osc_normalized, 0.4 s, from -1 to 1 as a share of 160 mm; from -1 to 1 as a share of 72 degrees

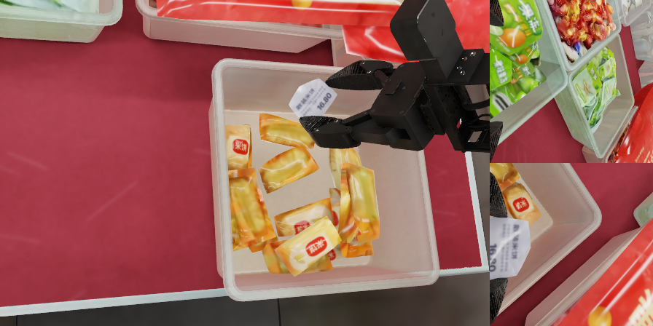R 352 -106 143, 31 33 -89, 78 -63 4, 63. L 271 541 223, 70 -44 -57, -52 -85 1, 92. Camera 157 198 699, 19 -33 -92, -7 -94 33

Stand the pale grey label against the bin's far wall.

[0.120, -0.029, 0.000, -0.018, 0.082, -0.532, -0.22, 0.000, 0.000, 0.000, 0.000, 0.000, 0.000, -1.00]
